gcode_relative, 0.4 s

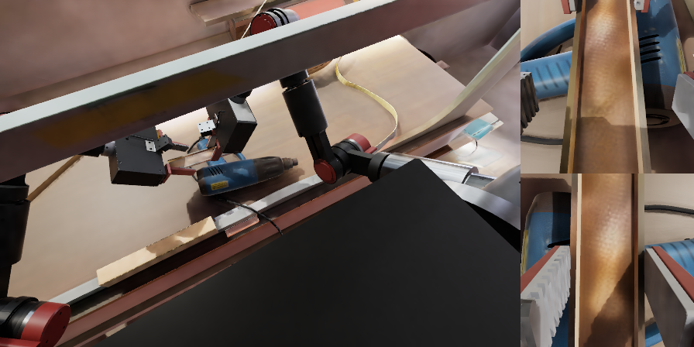R 459 -99 120, 6 45 -89, 99 -15 0, 34. L 470 -32 116, -11 -73 -67, -99 16 0, 66. Base. Head -29 60. Camera 101 -29 613, 43 -24 -87, -50 -87 -1

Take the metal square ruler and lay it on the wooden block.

T1 G91 G1 X1.6 Y5.1 Z0.1 A0.1 B0.0 C-0.2 S0.0
T2 G91 G1 X0.0 Y0.0 Z0.0 A0.0 B0.0 C0.0 S65.4
